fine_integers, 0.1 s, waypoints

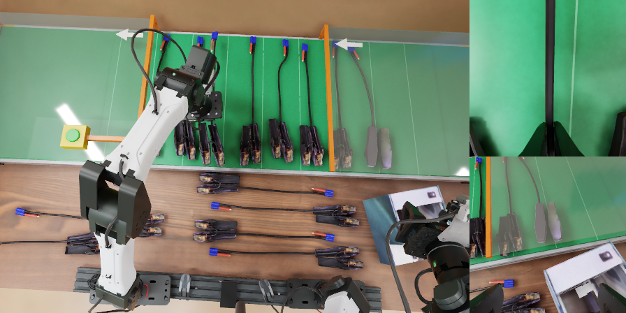R 193 -370 281, 75 -16 -64, -21 -98 0, 67. L 457 62 95, 16 -21 -96, 1 -98 21, 6. Camera 145 3 858, 25 -1 -97, 3 -100 2
19287,-37032,28088,27504,-2916,12833,6658,45739,6229,9470,29171,437,2330,617

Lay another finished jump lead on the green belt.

19329,-37035,28031,27481,-2935,12776,6586,47120,5109,7841,28821,-689,2433,0
